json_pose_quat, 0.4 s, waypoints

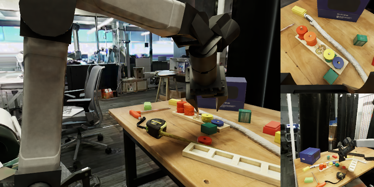R 442 -14 84, 63 39 -68, 60 -79 11, 50. Camera 14 -326 234, 54 82 -20, 83 -55 -2
{"arm": {"position": [0.442, -0.014, 0.084], "rotation": [0.081, -0.861, -0.312, -0.393], "gripper": 0.050}}

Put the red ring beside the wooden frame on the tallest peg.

{"arm": {"position": [0.397, -0.041, 0.042], "rotation": [0.078, -0.888, -0.250, -0.377], "gripper": 0.049}}
